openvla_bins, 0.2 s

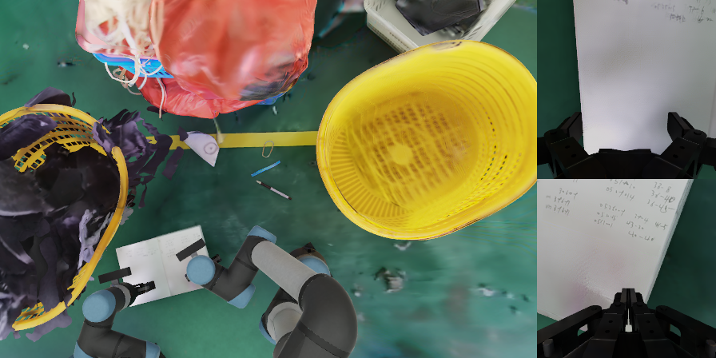R -213 293 1413, -11 18 98, 83 -52 19, 1. L -432 363 1411, 7 9 99, 96 -28 -4, 85. Camera 1460, 0 -11 -99

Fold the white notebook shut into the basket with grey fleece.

128 128 128 128 128 128 0 130 126 117 128 128 128 255
